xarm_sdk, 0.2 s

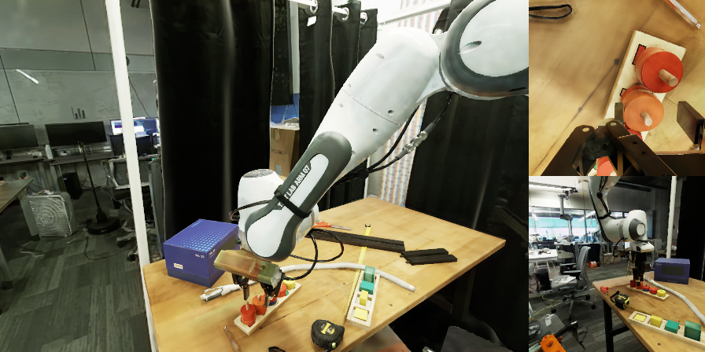R 567 111 45, 8 1 -100, 91 40 7, 51. Camera 137 472 527, 70 -66 -27, -70 -72 -5
arm.set_servo_cartesian([566.9, 111.3, 45.0, 175.8, 1.2, 113.4])
arm.set_gripper_position(520)

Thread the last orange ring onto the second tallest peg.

arm.set_servo_cartesian([565.2, 111.0, 61.8, 175.6, 1.2, 113.3])
arm.set_gripper_position(524)
